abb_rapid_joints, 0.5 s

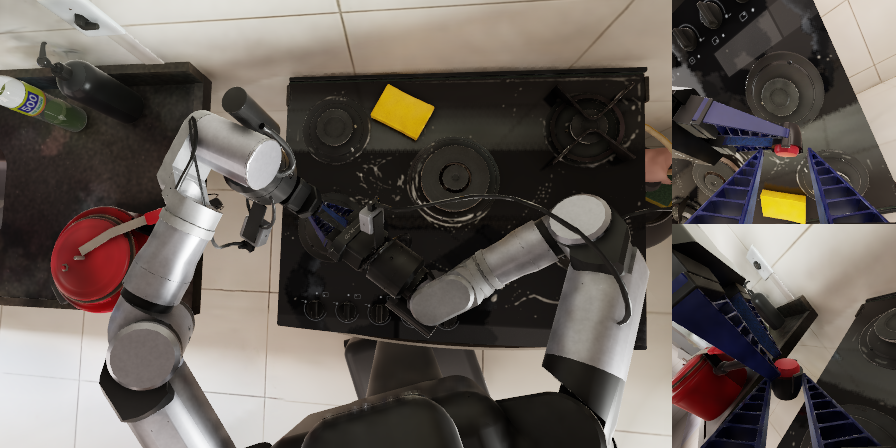R joints -68 -53 98 -130 42 67 57, 412 24 120, 83 55 -6, 40 -68 -61, 32. L joints -112 35 -88 -54 124 91 -85, 421 30 145, -21 -7 -98, 75 63 -20, 46. Camera 280 -100 896, 11 12 -99, -31 -94 -15
T_ROB_R: MoveAbsJ [-68.3,-52.6,97.6,-130.2,42.5,67.2,57.2], vmax, fine, tool0;
T_ROB_R: g_MoveTo 32.2;
T_ROB_L: MoveAbsJ [-112.3,35.2,-88.1,-54.4,123.8,91.0,-85.0], vmax, fine, tool0;
T_ROB_L: g_MoveTo 46.2;

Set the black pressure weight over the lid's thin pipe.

T_ROB_R: g_MoveTo 0.0;
T_ROB_L: MoveAbsJ [-111.3,35.6,-88.6,-56.5,123.3,89.4,-85.8], vmax, fine, tool0;
T_ROB_L: g_MoveTo 45.6;
